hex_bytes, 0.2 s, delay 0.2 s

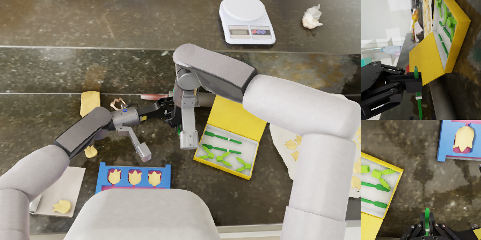R 64 755 490, -1 100 3, -100 0 -7, 6. L 61 760 584, 93 0 37, -2 100 5, 30. Camera 846, 7 82 57, 100 -9 0

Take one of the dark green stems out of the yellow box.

7FE7FA7FE8087FD7FDFFF800800800800800800935
